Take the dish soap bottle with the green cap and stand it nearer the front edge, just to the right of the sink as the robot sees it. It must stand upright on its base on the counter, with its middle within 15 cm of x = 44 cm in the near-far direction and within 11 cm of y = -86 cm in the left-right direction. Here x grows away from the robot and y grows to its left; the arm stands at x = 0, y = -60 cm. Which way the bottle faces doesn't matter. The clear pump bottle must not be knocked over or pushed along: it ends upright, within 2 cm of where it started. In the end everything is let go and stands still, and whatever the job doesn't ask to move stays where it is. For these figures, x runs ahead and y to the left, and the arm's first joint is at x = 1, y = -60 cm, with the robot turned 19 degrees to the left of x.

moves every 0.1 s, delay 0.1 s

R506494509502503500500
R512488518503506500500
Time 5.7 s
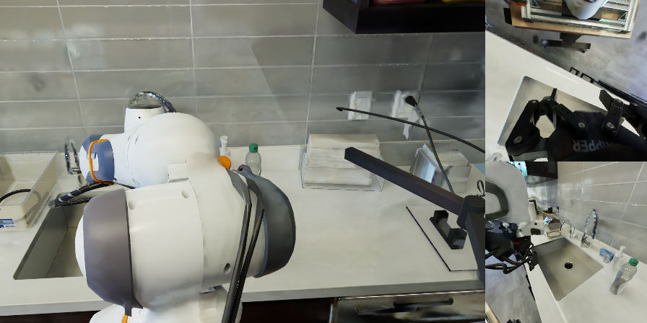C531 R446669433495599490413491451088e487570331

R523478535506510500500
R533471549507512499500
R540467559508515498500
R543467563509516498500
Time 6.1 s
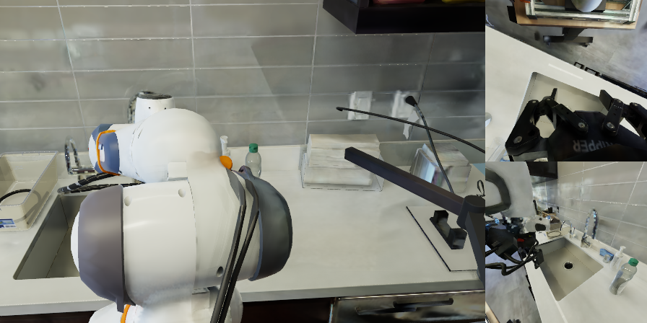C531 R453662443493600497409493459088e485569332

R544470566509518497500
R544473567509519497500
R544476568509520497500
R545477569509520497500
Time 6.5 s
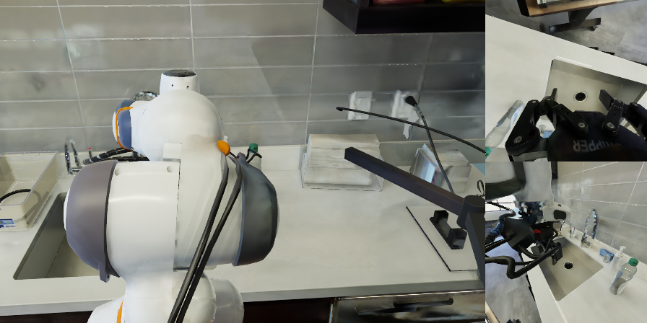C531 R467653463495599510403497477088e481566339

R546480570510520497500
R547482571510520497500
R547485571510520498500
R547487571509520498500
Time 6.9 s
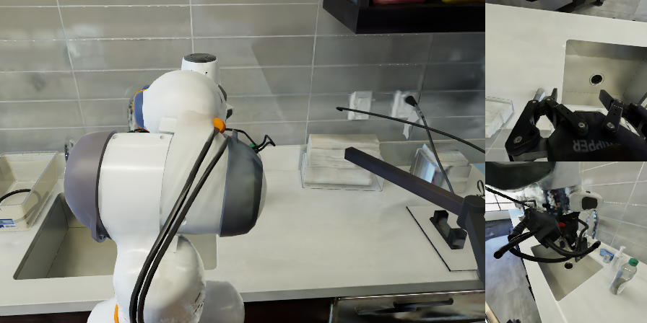C531 R478647480498598520400499493088e479563349

R548489572509520498500
R547491573509519498500
R547493573508518498500
R546496574507517499500
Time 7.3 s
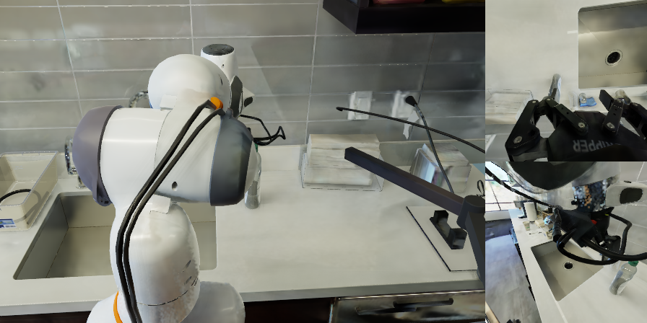C531 R492644499504595530401501511088e477562362

R544498572507515499500
R542500570506514500500
R535501559504510500500
R528502550502507500500
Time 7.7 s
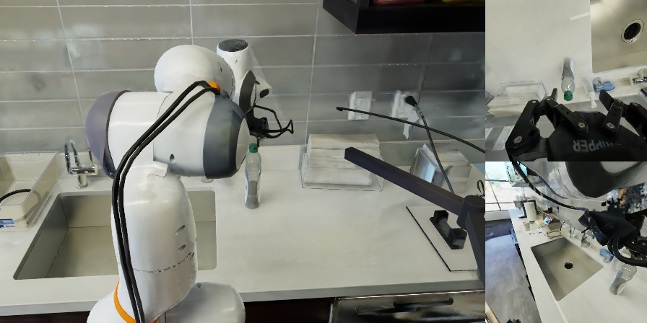C531 R504643517509593535403500524088e475564377

R517501534501504500500
R509500522
R504499512
R502498506
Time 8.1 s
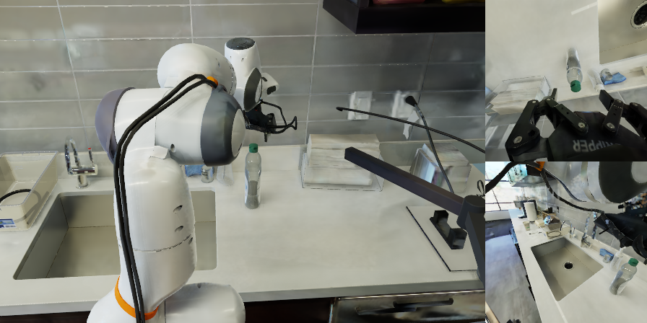C531 R508644524511593536404501527088e474566386

R502498503
R502499502
hold
hold
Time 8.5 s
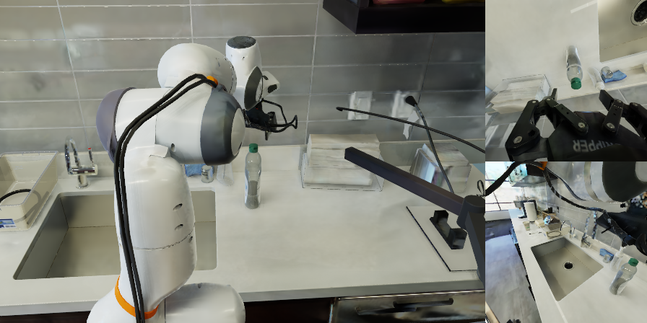C531 R509643525510593536404500528088e474566387

hold
hold
hold
hold
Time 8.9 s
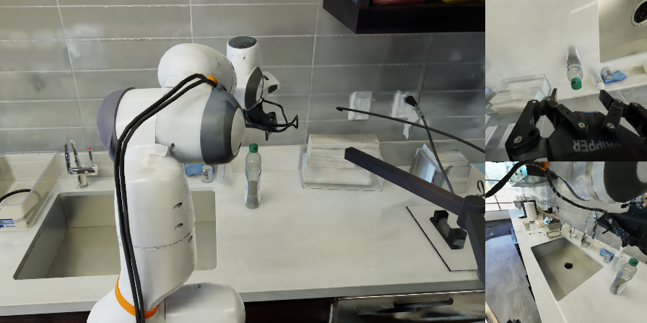C531 R509644525510593536404500527088e474566387

hold
R500509507
R500519514
R501527517
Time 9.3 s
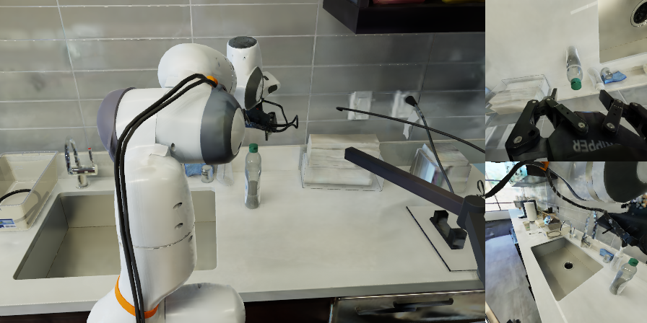C531 R509646526509593535404500527088e474567390

R503530519
R504526516
R504519513
R503512510
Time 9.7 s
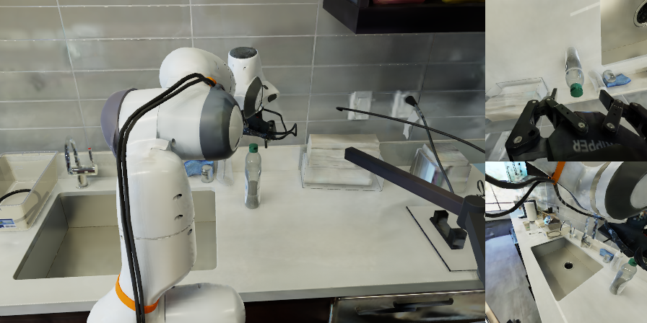C531 R509654529510594534404500527088e473569394

R502507508503500499500
R501504507503500499500
R500503506503500499500
R500502505
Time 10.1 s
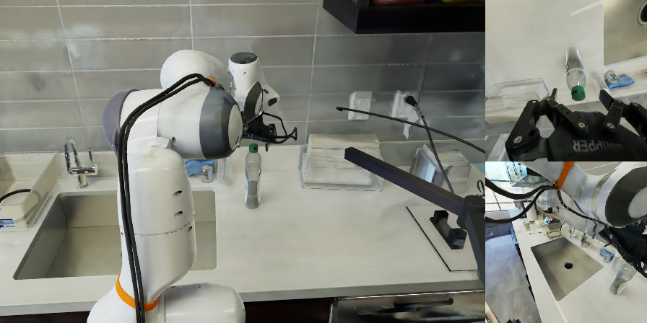C531 R510656530510594534404501527088e473569396

R500502505
R500501504503500500460
R499501504503500500460
R500501504502500500460
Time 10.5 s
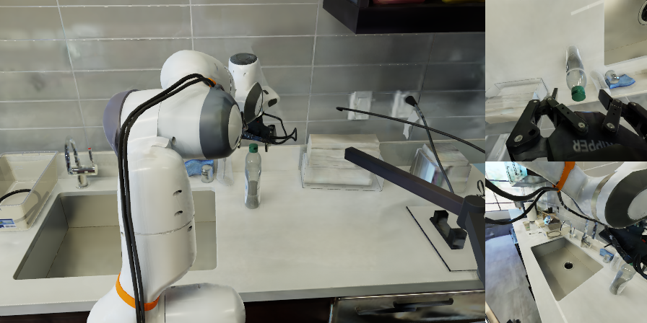C531 R510656530510593534404500527075e473570396

R500500503502500499460
R499501502502500500460
R499501501501500500460
R499501499501500500460
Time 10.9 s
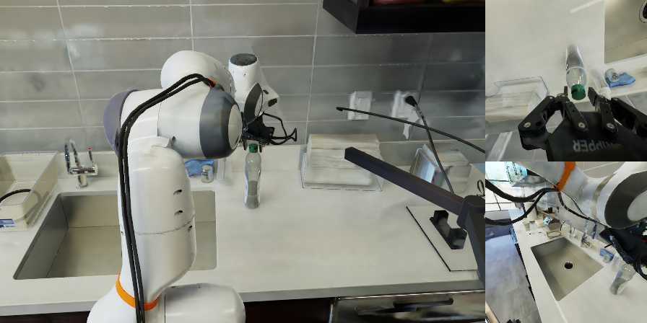C531 R510656532510593536404500527038e473570396

R499501498500500500462
R499501498500500500471
R499501497500500500471
R499501497500500500471
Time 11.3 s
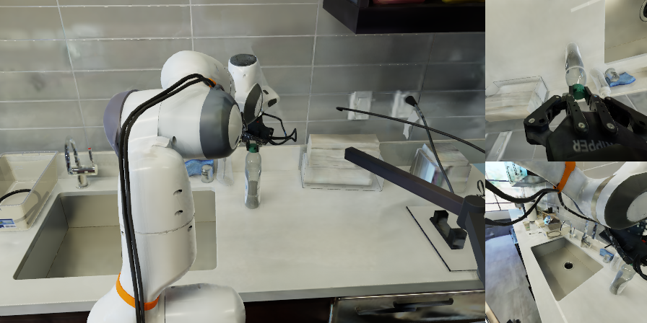C531 R510656532510593536404500527029e473570397

R500501497
R499501497
R499501497
R499501497
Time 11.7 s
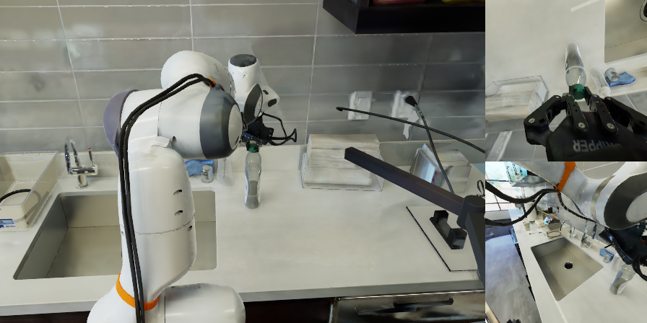C531 R510656532510593536404500527029e473570396

R500495497
R500490498
R500481498
R500473498
R500473498
R500475500
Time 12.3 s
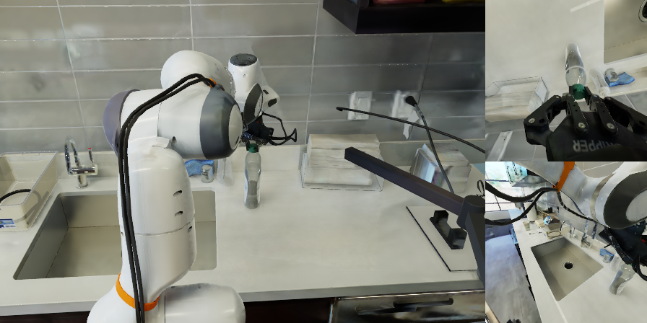C531 R509654531509593536404499527029e473569395

R501479502
R501483503
R502485503
R502485503
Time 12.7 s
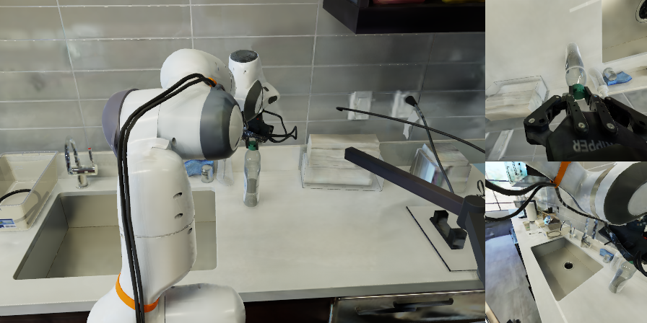C531 R509653530509593536404500527029e473569394

R502486503
R501489503
R501494502
hold
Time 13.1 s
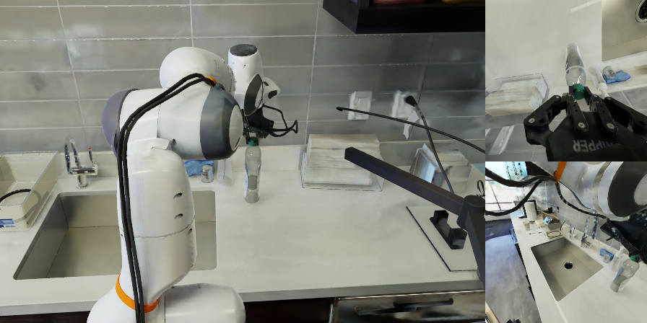C531 R509649531510593536403500526029e473569394

hold
R501503500
R501502500
R500502501
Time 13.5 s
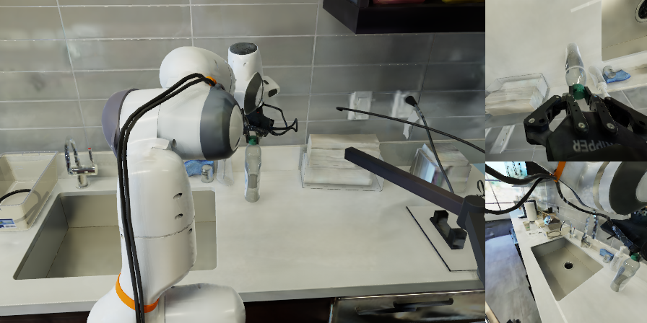C531 R509649531510593536404500527029e473569394

R502501488
R504499476
R506498461
R505495449
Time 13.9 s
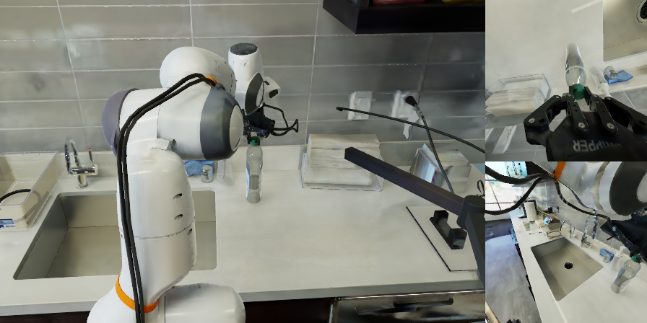C531 R511649528511593535404502527029e474568391

R504494443
R499494454
R498496454503499502490
R498498453503499501490
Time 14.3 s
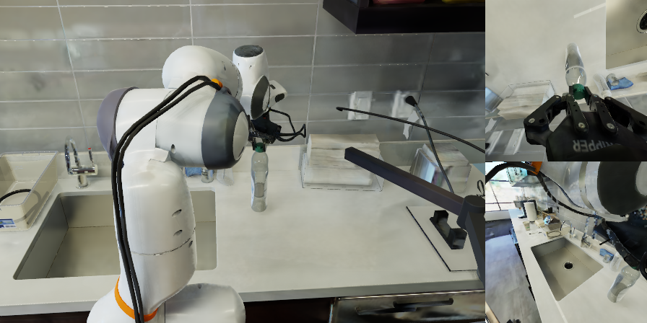C531 R514648515511594533404502528029e475564381

R501500449503499501490
R500500458503499501490
R500501458504499501490
R500503461504499501490
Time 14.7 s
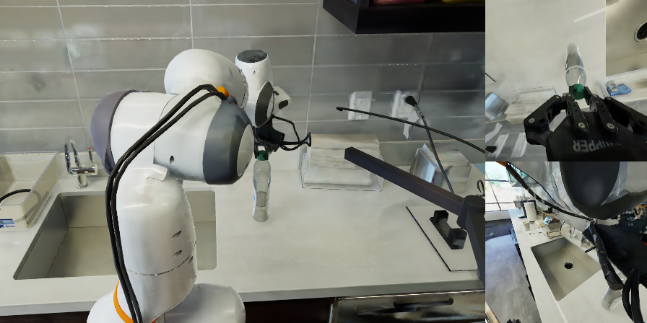C531 R516648503511594533404502528029e477563370

R500505463504499501490
R499509469504499501490
R498512477504499500490
R498512484504499500490
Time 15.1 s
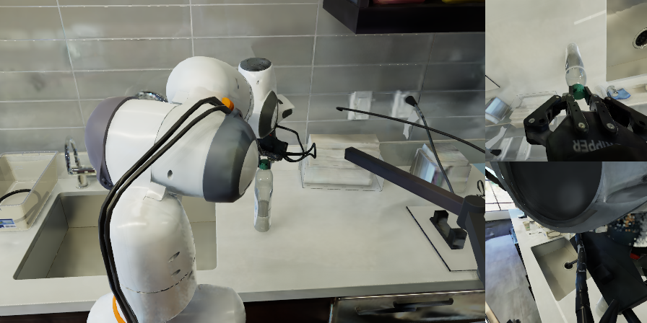C531 R517651494511594533404501528029e478562362

R497512490503499500490
R498511495503499500490
R498509498503499500490
R499508499504499500490
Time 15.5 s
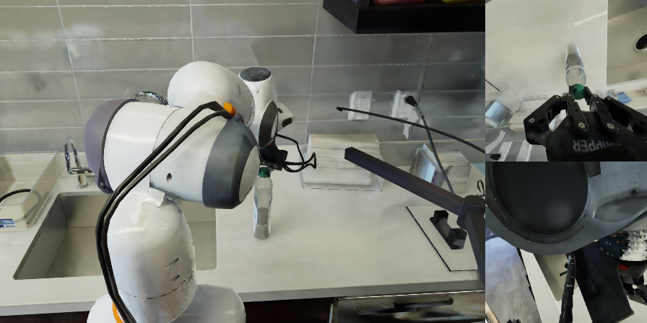C531 R516655492510594533404501527029e478562360

R500508500504499500490
R500509500503499500490
R500506501503499500490
R500505501
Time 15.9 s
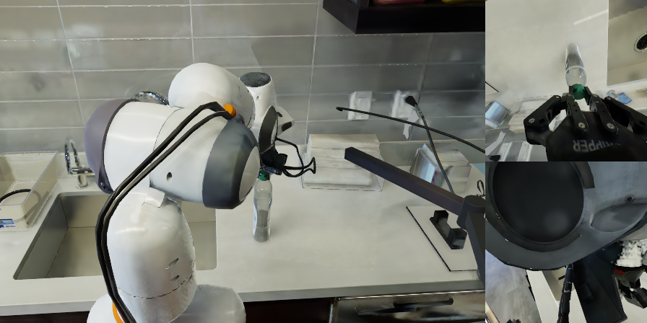C531 R516656492510593534404501528029e478562360

R499505501
R499505501
R499505500
R499505500
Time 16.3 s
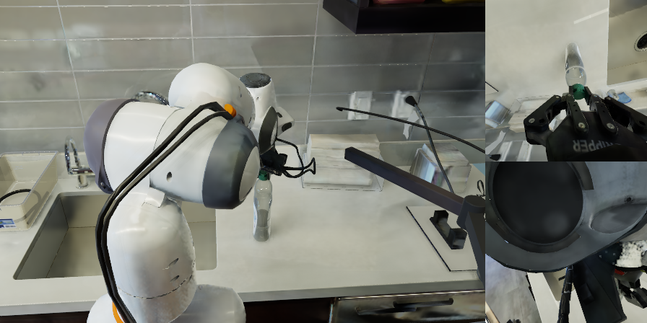C531 R516656492511593536404500528029e478562360

R499504499
R499504498
R499504497499499500525
R499504497499499500525
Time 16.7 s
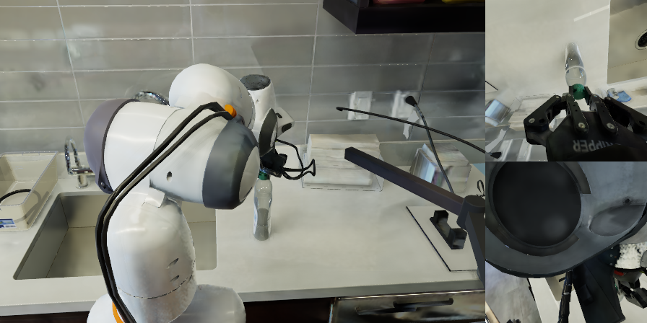C531 R516657493511593536404500527032e478562360

R499504497499499500525
R500502498500499500518
R501498501500499500510
R502496502
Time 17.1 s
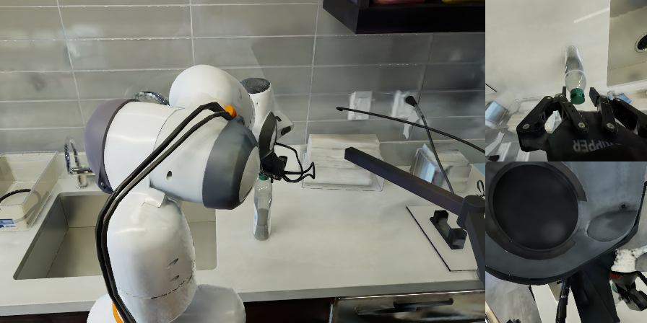C531 R516658491510593536404501527054e478562360

R501496502
R501496502
R500496502
R500496502
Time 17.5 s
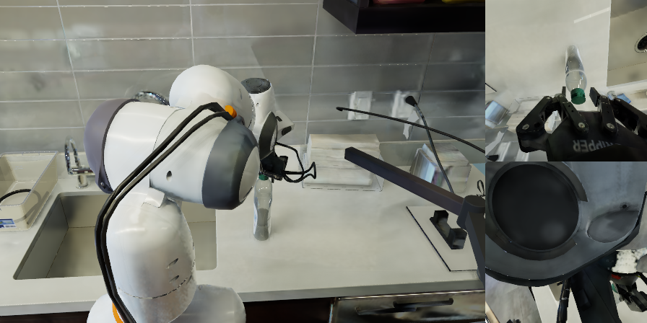C531 R516658492510593536404500526054e478562360

R500497501
hold
R499490497500500500533
R498481495500500500533
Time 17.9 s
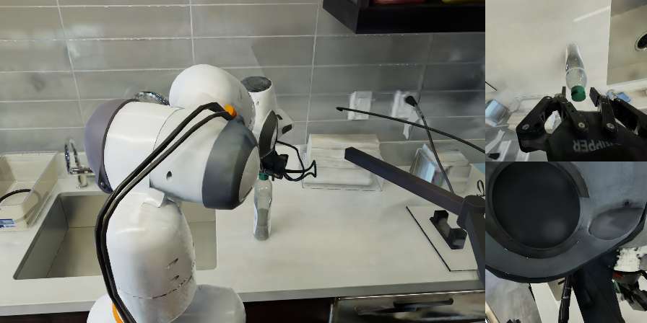C531 R516656492510592537404500526061e478562359

R497468490499500500531
R495459485499500500521
R495458483499500500512
R496462481
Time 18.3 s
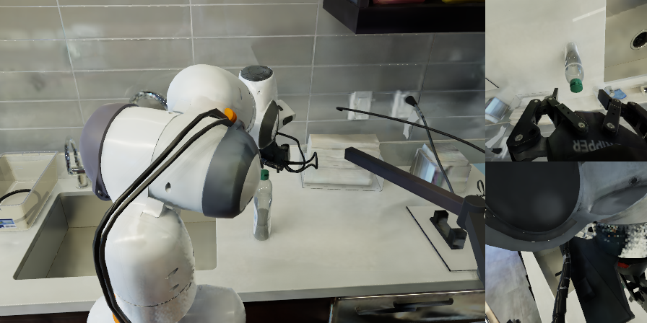C531 R515647491509592537403498526088e479563355

R498476484
R500489489498501498500
R501498493498502497500
R501503496497502497500
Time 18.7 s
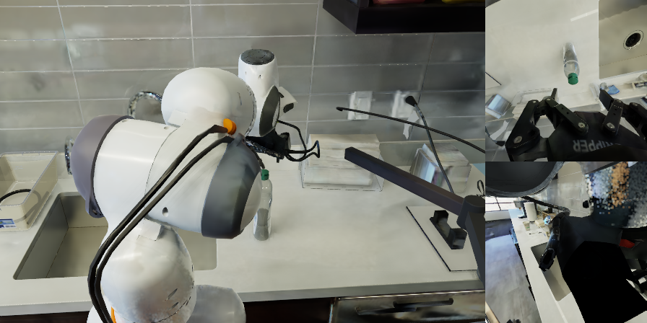C531 R514640488508592538403498525087e479563349

R501504496497502497500
R502504496498502498500
R502504498498502498500
R502503499
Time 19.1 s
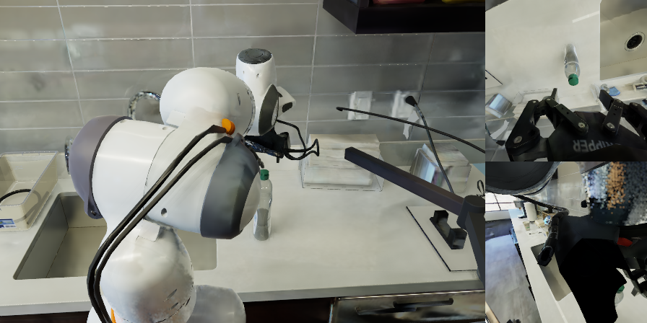C531 R514640487509593537403500525087e478563349

R500503499
R500502500
hold
hold
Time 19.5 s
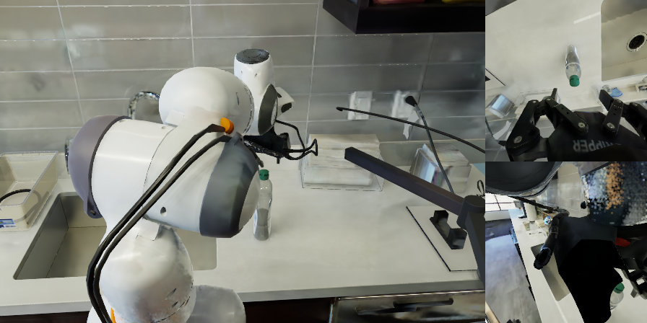C531 R514641487510593536404501526087e478563349

hold
hold
hold
hold
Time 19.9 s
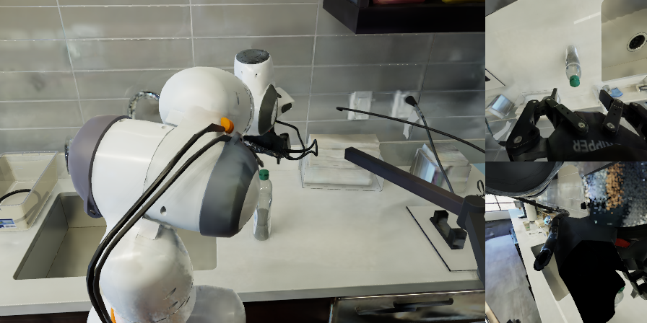C531 R514641487511593536404501527087e478563349

hold
hold
hold
hold
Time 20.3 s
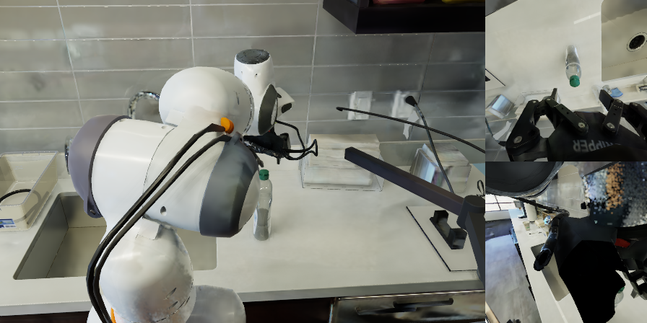C531 R514641487511593536404501527087e478563349

hold
hold
hold
hold
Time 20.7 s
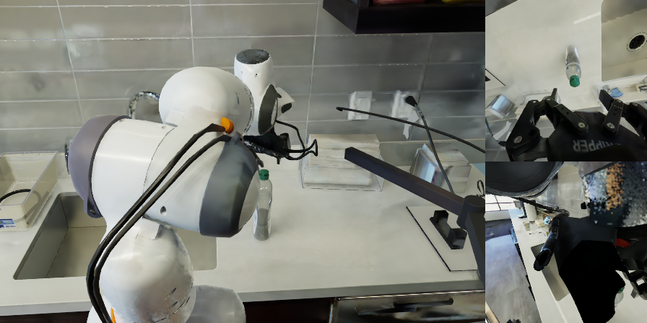C531 R514641487511593536404501527087e478563349

done
